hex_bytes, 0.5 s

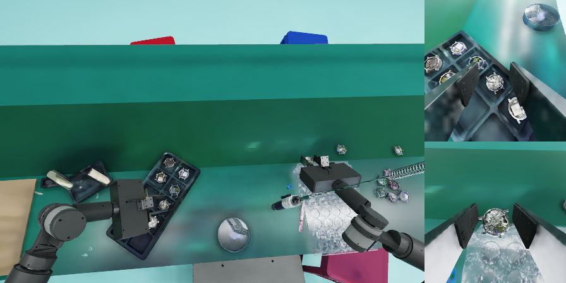R 413 759 237, -9 70 71, 99 0 12, 45. L -120 750 73, 65 74 17, 24 1 -97, 40. Camera 821, 6 93 37, 100 -6 0

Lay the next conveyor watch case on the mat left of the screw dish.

3BD5C535FADE81B55DA6D80080080080080080089F
